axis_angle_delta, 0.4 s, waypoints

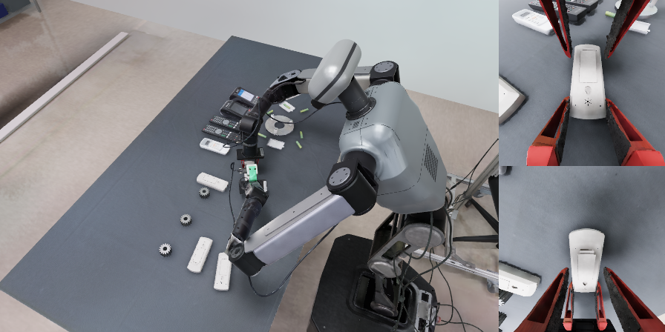R 401 -28 48, -1 2 -100, -86 -50 0, 45. L 370 26 13, 38 -67 -64, -87 -49 -1, 49. Camera 25 835 1167, 26 -59 -76, -91 -40 0

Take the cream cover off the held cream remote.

right position: 0.5 -1.0 -0.1; rotation: -0.71 -0.31 -0.63 1.5; gripper: 4.5
left gripper: 0.5
